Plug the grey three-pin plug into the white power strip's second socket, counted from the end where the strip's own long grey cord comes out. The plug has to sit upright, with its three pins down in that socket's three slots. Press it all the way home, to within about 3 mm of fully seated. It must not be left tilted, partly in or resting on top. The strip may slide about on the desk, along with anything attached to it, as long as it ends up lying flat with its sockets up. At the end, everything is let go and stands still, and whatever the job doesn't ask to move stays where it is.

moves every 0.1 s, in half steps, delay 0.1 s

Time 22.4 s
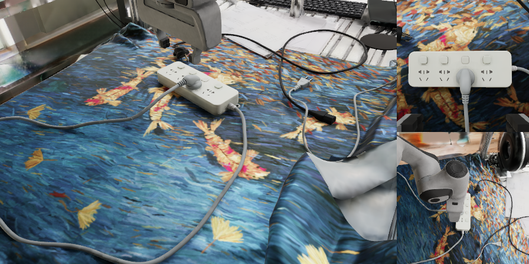C541 R484583400500600504568503427078e444456320

R496498498
hold
hold
hold
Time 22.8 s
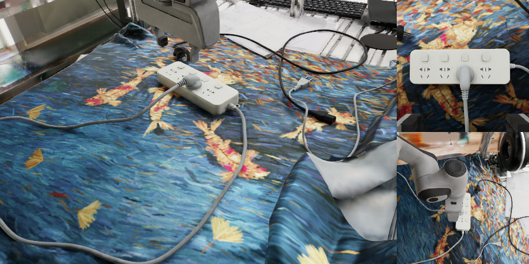C541 R483582399500600504568503427078e443455319

hold
hold
hold
hold
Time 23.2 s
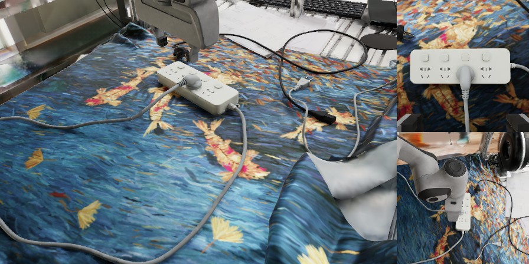C541 R483582399499600504568503427078e443455319

hold
hold
hold
hold
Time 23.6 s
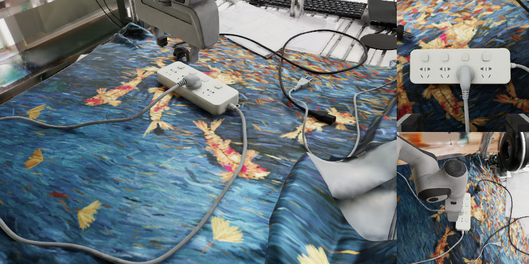C541 R483582399499600504568503427078e443455319

hold
